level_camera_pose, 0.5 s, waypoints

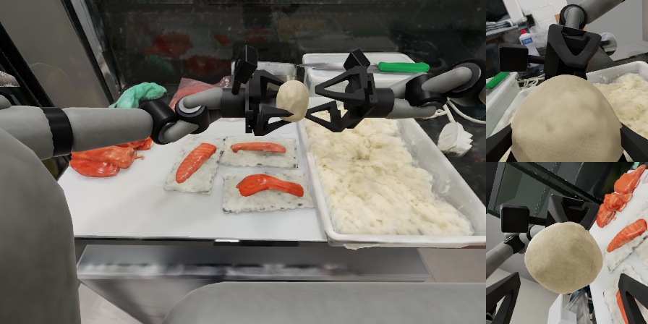R 137 255 402, -100 1 2, 1 89 46, 87. L 94 254 399, 100 0 -1, -1 26 -97, 64. Base. Camera 444, 0 72 69, 100 0 0
R534564350400501502501589546087 L523563350600500499499526403064 B500500500

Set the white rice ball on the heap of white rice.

R525563350400500501500589546082 L523563350600500499499526403062
